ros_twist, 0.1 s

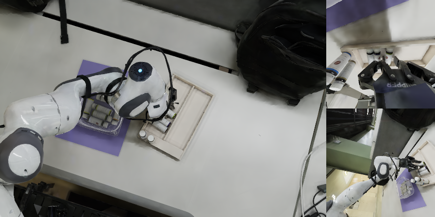R 587 -164 23, -9 -28 -96, 95 -31 0, 38. Camera 353 -221 1334, 18 6 -98, 29 -96 -1

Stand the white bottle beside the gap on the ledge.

twist: {linear: {x: -0.003, y: -0.001, z: 0.001}, angular: {x: -0.01, y: 0.05, z: 0.00}}
gripper: {position: 0.000}
